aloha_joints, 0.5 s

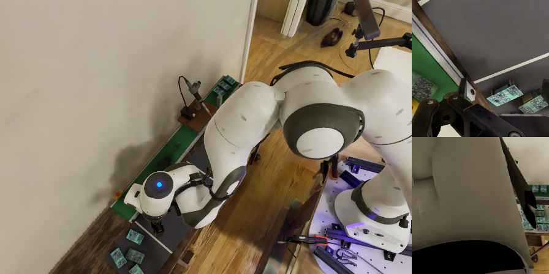R joints 12 54 19 -100 -41 163 3, 576 373 94, 18 15 -97, -83 55 -7, 88. Camera 311 430 993, 27 -43 -86, -85 -53 0
[0.206, 0.935, 0.328, -1.748, -0.723, 2.850, 0.050, 1.00]

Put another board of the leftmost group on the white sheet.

[0.273, 1.124, 0.393, -1.466, -0.726, 2.800, -0.105, 1.00]
